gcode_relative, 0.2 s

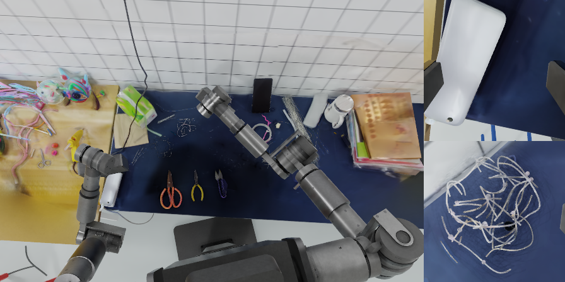R 658 -142 72, 44 -32 -84, -77 -61 -17, 79. L 439 336 102, 0 0 -100, -1 -100 0, 61. Camera 121 20 1287, 29 -7 -95, -22 -98 0

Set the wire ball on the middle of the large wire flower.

T1 G91 G1 X5.7 Y-2.5 Z-9.3 A0.0 B-0.1 C0.3 S79.6
T2 G91 G1 X0.0 Y0.0 Z0.0 A0.0 B0.0 C0.0 S59.9
